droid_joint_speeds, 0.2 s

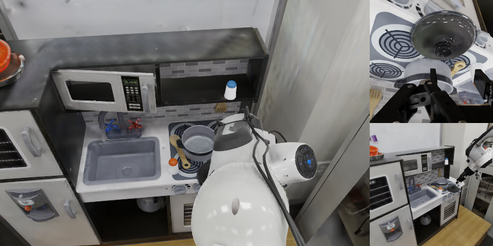R joints -3 19 -23 -119 70 142 -106, 626 -205 98, 55 28 -79, -45 89 1, 54. Camera 142 0 858, 66 -13 -74, -18 -98 0

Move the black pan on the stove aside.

[0.00, 0.00, 0.01, 0.00, 0.02, 0.01, -0.01, 0.39]
